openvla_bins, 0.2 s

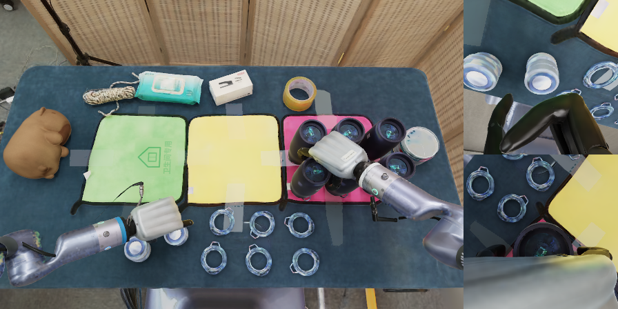R 209 41 729, -20 50 84, -64 -72 28, 90, tips -11 79 135, -19 153 142, -27 81 91, -40 84 74, -56 80 64. L -155 193 759, 16 64 75, 91 -39 15, 79, tips 21 79 134, 33 145 144, 34 79 85, 49 83 74, 61 81 59. Camera 865, 0 -35 -94

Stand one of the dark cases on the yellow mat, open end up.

128 129 132 127 129 127 202 128 129 127 128 127 128 128 128 128 128 128 128 128 128 128 128 128 128 128 128 128 193 128 128 128 128 128 128 128 128 128 128 128 128 128 128 128
